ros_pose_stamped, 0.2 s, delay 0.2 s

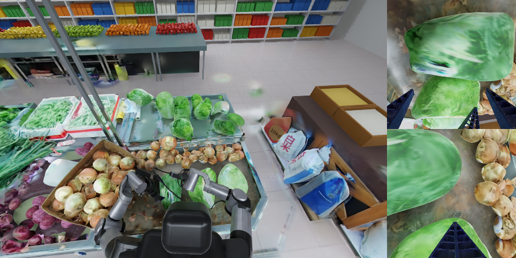R 495 35 193, 46 29 -84, 88 -22 41, 0. L 393 171 210, 22 -33 -92, 96 23 15, 103. Camera -65 -49 1292, 69 2 -72, 2 -100 0
right_pose: {position: {x: 0.4949, y: 0.0346, z: 0.1927}, orientation: {x: 0.726, y: 0.625, z: 0.284, w: 0.041}}
right_gripper: {position: 0.0000}
left_pose: {position: {x: 0.3926, y: 0.1711, z: 0.2102}, orientation: {x: 0.619, y: 0.759, z: -0.059, w: 0.196}}
left_gripper: {position: 0.1034}

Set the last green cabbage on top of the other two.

right_pose: {position: {x: 0.5138, y: 0.0390, z: 0.1561}, orientation: {x: 0.767, y: 0.574, z: 0.285, w: 0.023}}
left_pose: {position: {x: 0.3938, y: 0.1970, z: 0.1616}, orientation: {x: 0.607, y: 0.769, z: -0.062, w: 0.191}}
